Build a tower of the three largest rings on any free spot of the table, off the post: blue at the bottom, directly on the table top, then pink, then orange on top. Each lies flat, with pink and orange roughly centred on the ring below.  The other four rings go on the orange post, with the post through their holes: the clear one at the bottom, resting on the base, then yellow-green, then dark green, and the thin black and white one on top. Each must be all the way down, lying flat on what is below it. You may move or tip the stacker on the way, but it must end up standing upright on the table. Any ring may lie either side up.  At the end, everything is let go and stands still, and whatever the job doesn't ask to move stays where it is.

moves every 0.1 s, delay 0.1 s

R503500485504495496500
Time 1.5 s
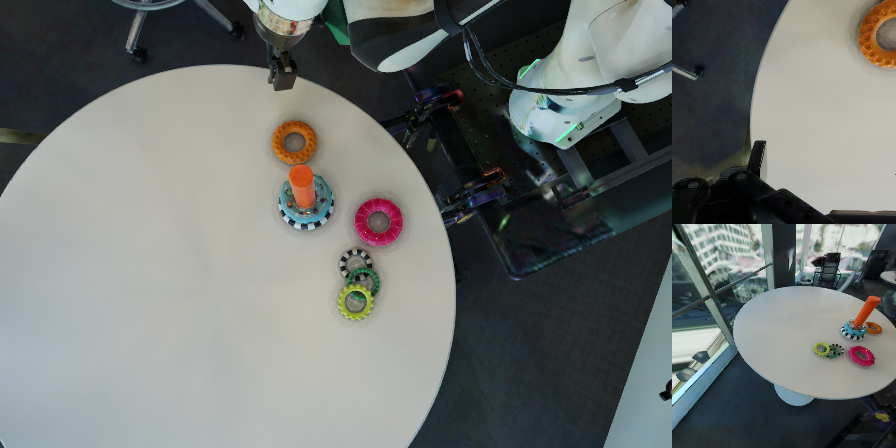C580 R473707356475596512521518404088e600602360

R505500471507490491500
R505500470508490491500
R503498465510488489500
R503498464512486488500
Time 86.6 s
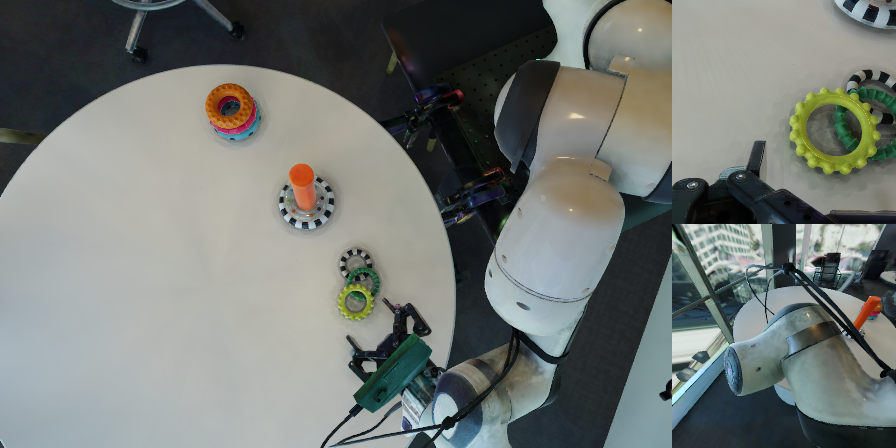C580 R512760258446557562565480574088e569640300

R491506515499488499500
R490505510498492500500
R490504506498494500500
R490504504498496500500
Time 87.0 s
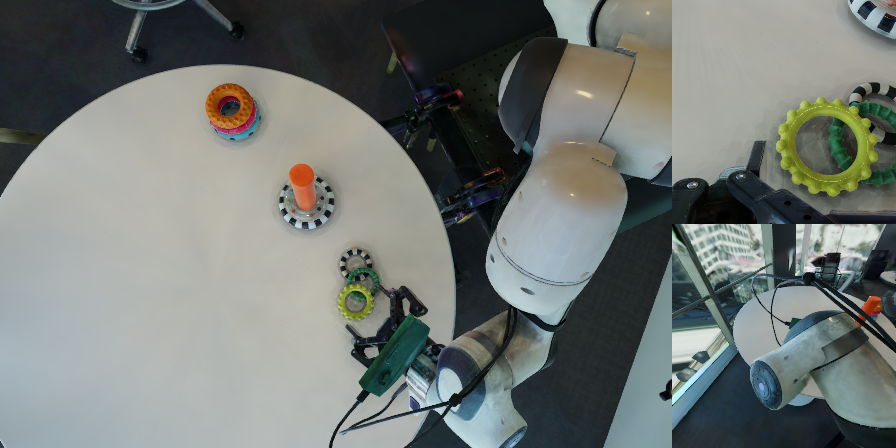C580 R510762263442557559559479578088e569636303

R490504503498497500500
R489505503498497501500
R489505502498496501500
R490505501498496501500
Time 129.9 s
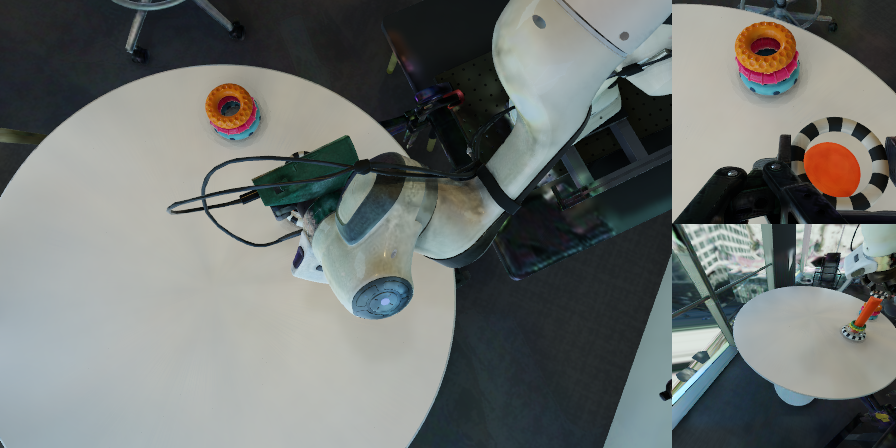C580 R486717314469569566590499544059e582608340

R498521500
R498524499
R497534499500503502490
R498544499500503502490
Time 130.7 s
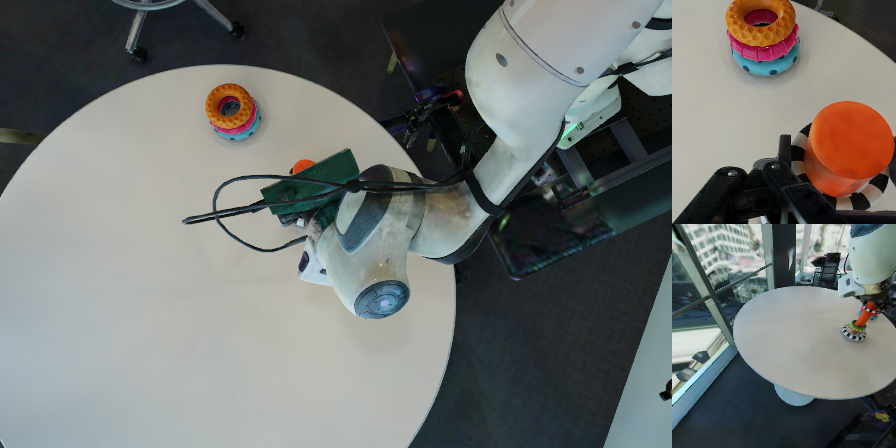C580 R486732315469568566590499544059e575611335

R496529498
R496526498
R496523498
R495521497
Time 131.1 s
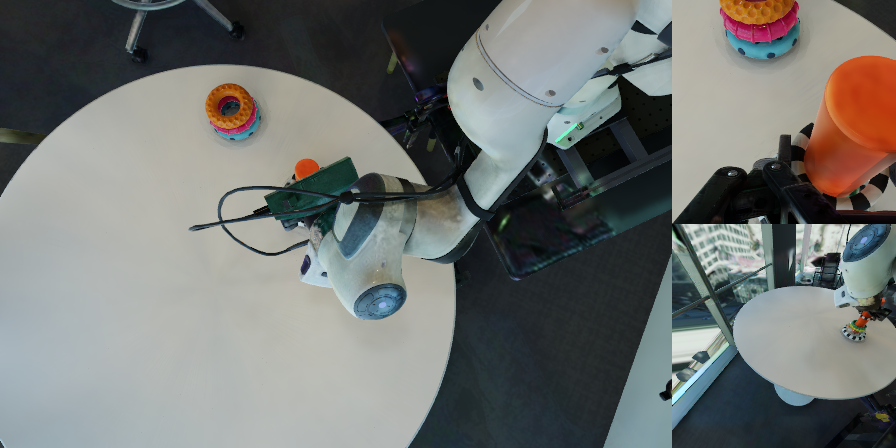C580 R487740315469568566590499544059e571614333

R495520498
R495518498
R495517497
R495516497
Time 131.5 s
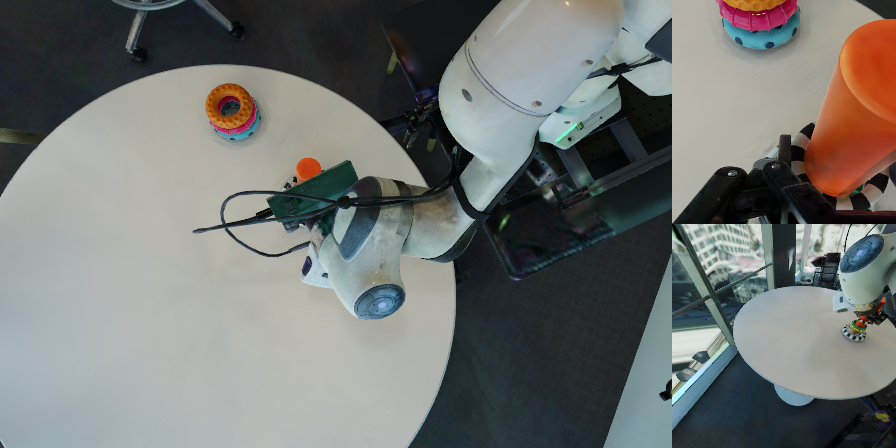C580 R487744315469569566590499544059e569615332

R494515497
R494514497
R494512497
R494509497
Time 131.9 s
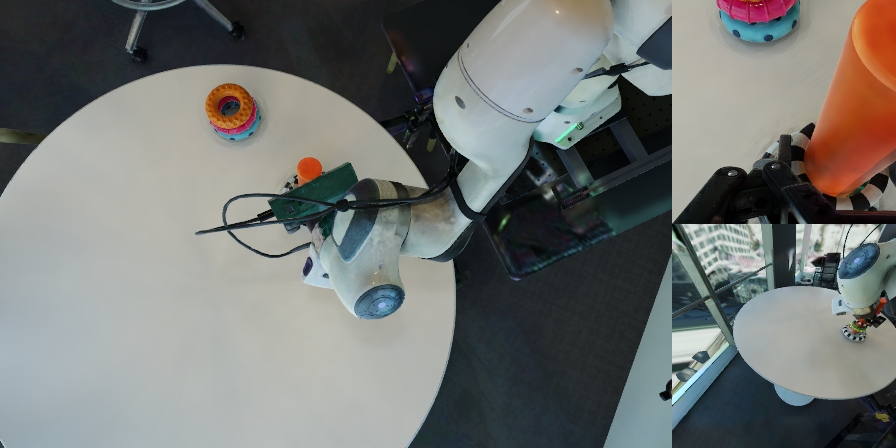C580 R487747315469569566590499544059e568616331

R494507496
R494506496
R494505496
R495505497
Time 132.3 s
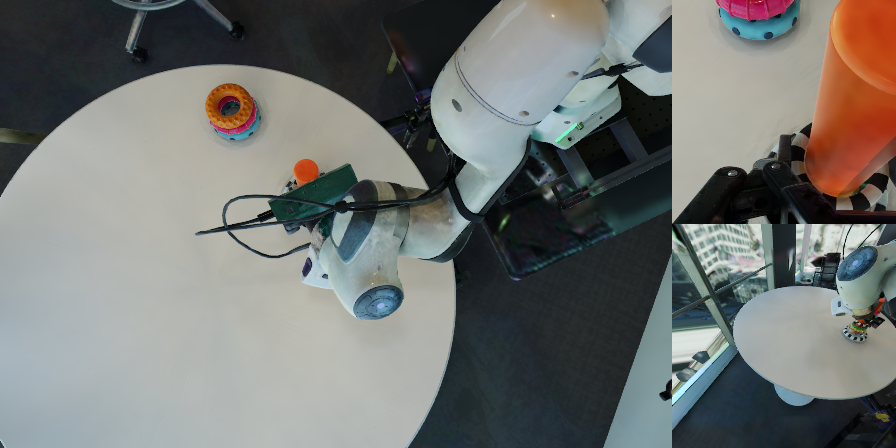C580 R486748315469569566590499543059e567617330

R496503498
R498501499
hold
R500497500
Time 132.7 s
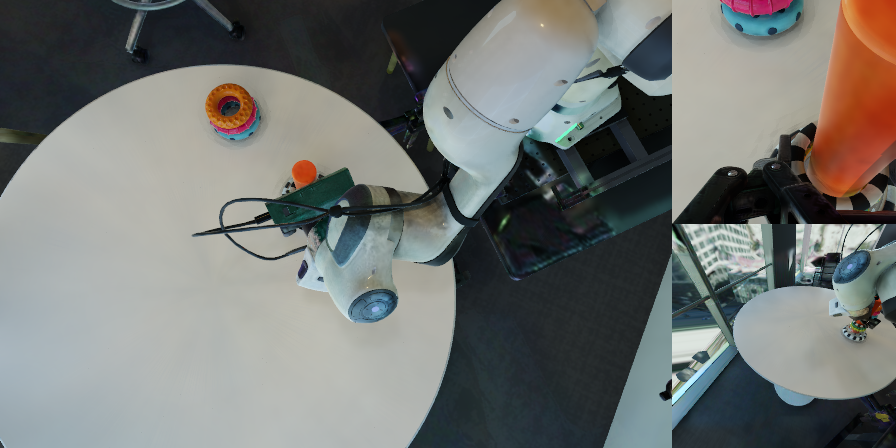C580 R485749314470569566591500542059e566618329

R501496501
R501497501
R502497501
R502498501
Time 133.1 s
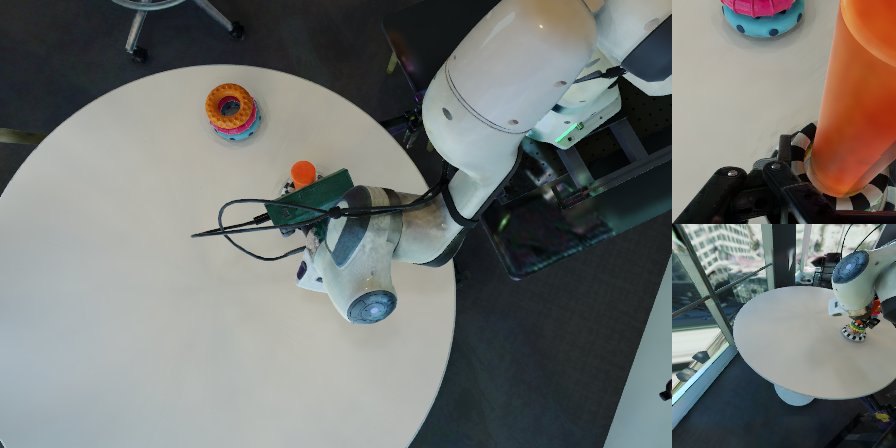C580 R485749314469568567591500542059e566618329

R502498501
R501499501
hold
hold
R501499501499500499529
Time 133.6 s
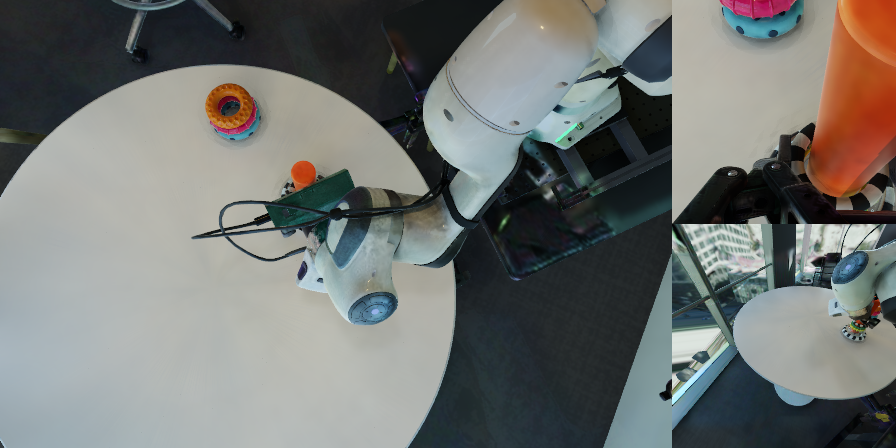C580 R485749314469568567591500542059e566618329

R501499501499500499529
R501499500499499499529
R501499500499499499521
R501499500499499499512
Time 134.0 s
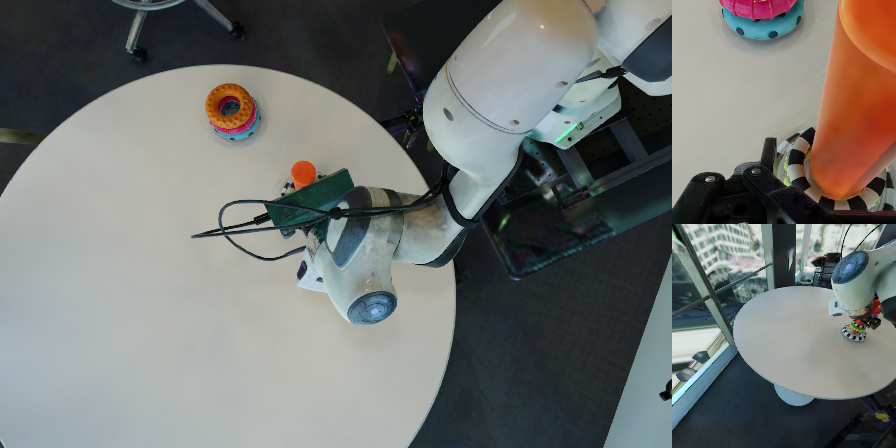C580 R485749314469568567591500541085e566618329

R502500500
R502501501
R502502501
R502502501
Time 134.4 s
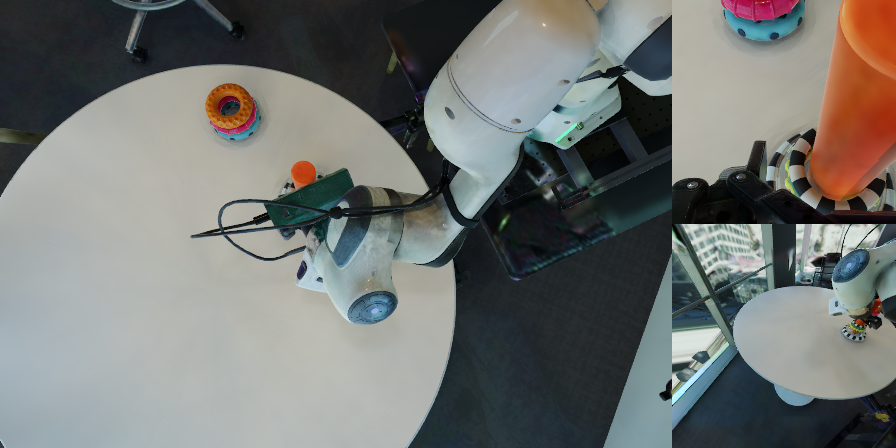C580 R485748314469568567591500542088e566618329

R501502500
hold
hold
hold
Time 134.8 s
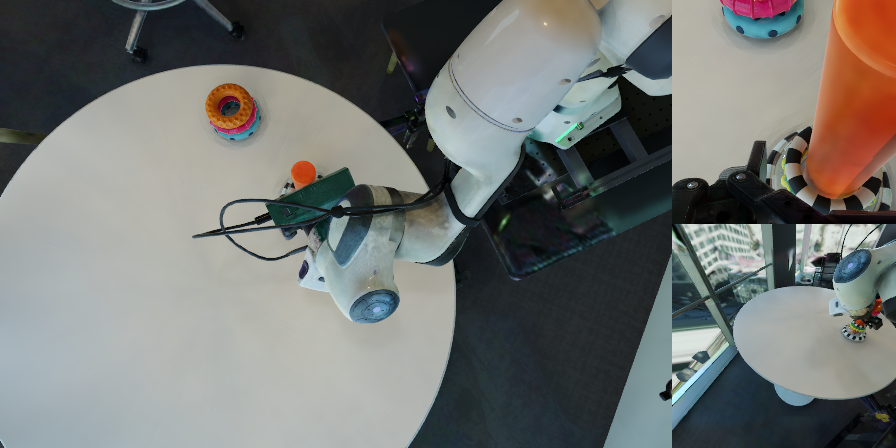C580 R485749314469568566591500542088e567618329

R502494494
R505488488
R510478478
R515470470
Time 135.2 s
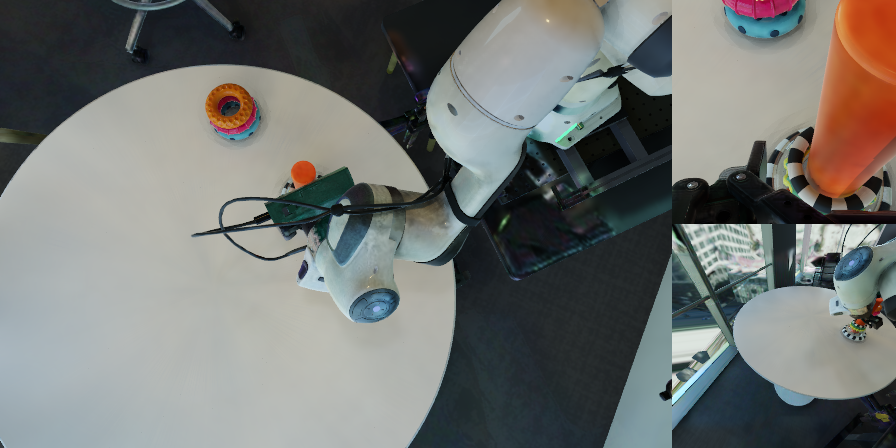C580 R486747313469569565590500543088e568617330

R519458463
R520449460
R518442463503502500500
R516438468503502500500
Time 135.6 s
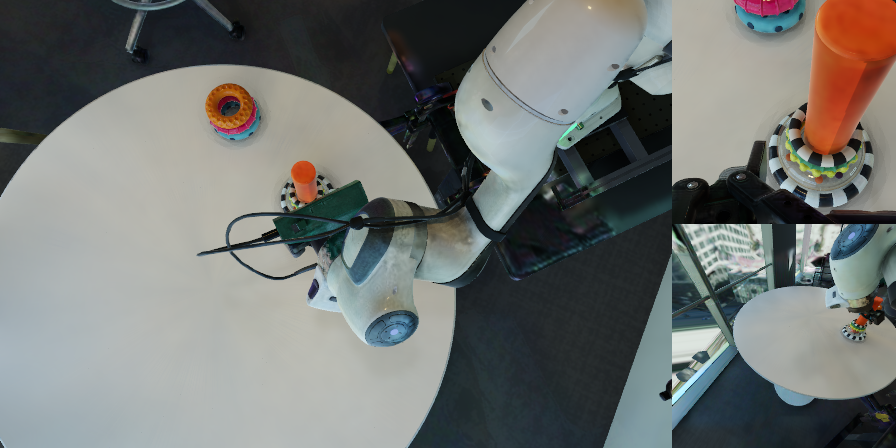C580 R491734302468570564590501543088e574614331

R511455479503502500500
R507474488
R504490495502502499500
R503499498502502499500
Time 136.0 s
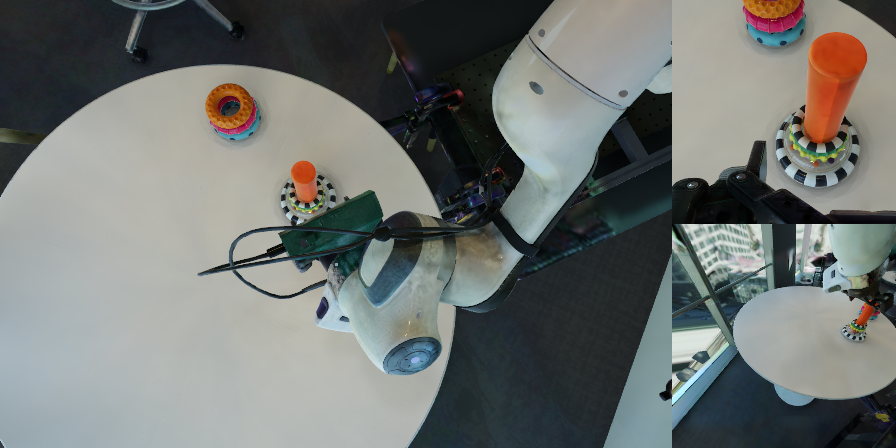C580 R493723297467569564590502544088e578611332

R503500498502502499500
R503500498502502499500
R502500497502502499500
R501501496
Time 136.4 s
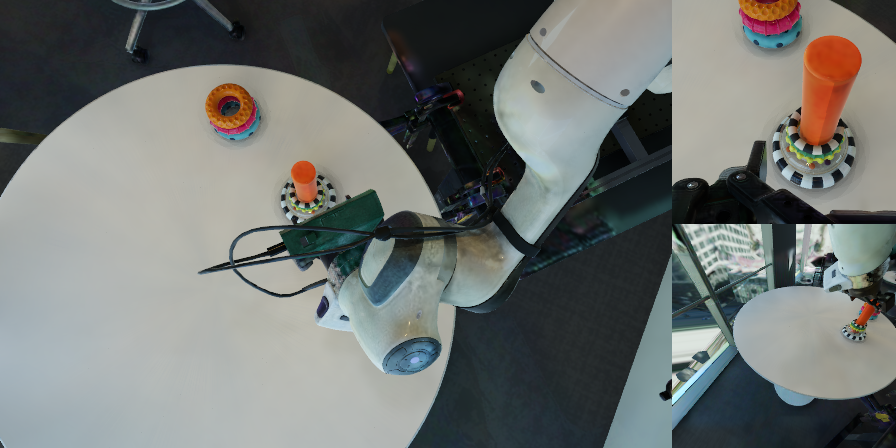C580 R493723298469569565591501542088e578611332

R500501495
R499501496
R499501498
hold
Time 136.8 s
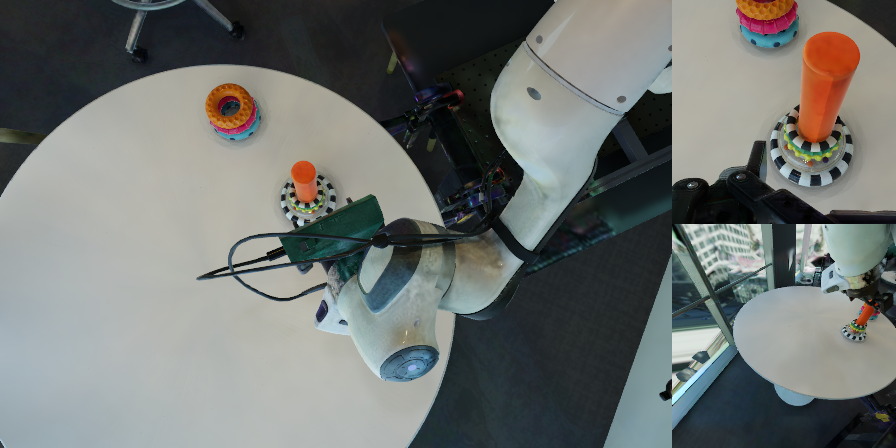C580 R493723297470568566591500542088e577612331

hold
hold
hold
hold
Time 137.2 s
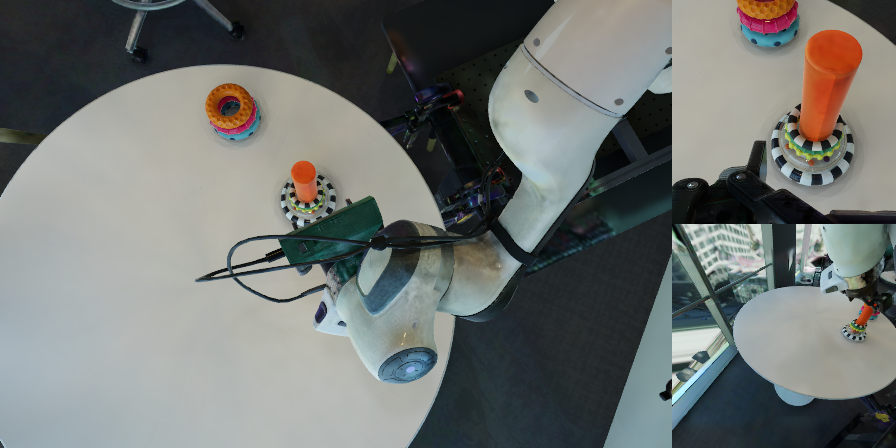C580 R493723297470568566591500542088e577612331

hold
hold
hold
hold
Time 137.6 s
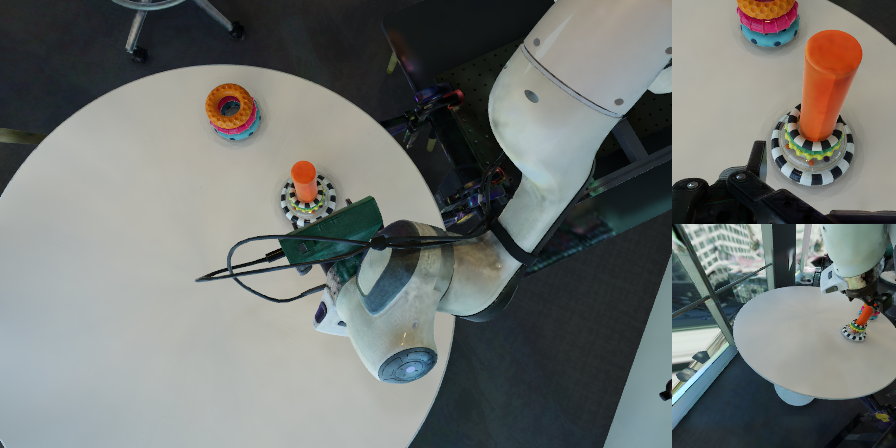C580 R493723297470568566591500542088e577612331

hold
hold
hold
hold
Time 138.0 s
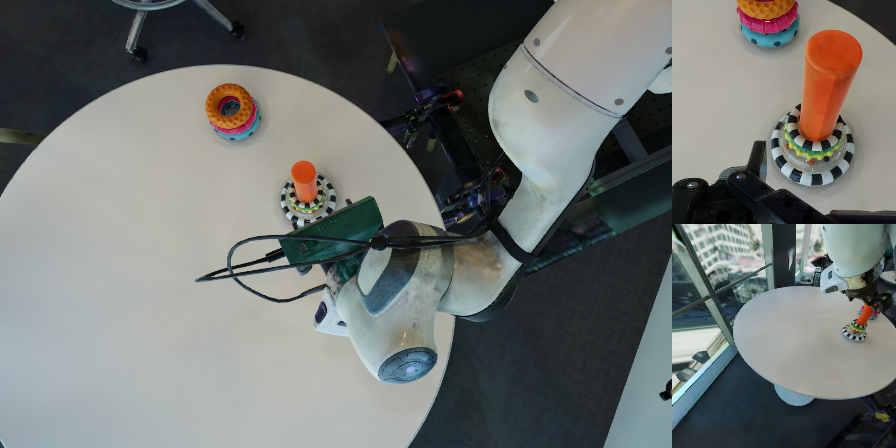C580 R493723297470568566591500542088e577612331

hold
hold
hold
hold
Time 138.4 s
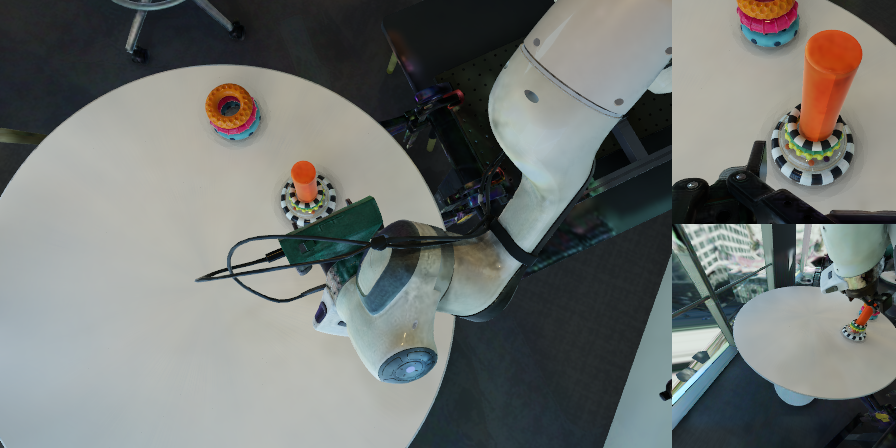C580 R493723297470568566591500542088e577612331

done
